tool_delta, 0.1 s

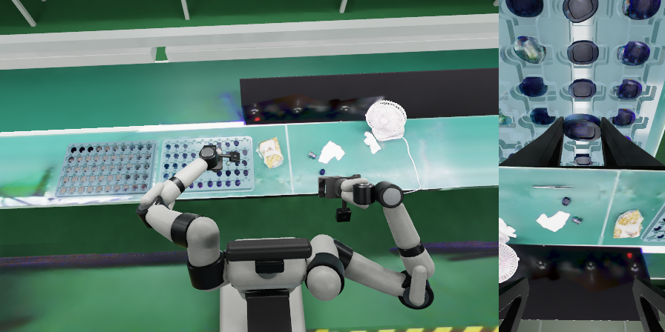R 267 957 424, -3 83 55, -100 1 -6, 89. L -171 1212 614, 0 100 0, 3 0 -100, 31. Camera 1280, -2 89 46, 100 2 0

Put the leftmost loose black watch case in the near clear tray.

L482499502500501500489
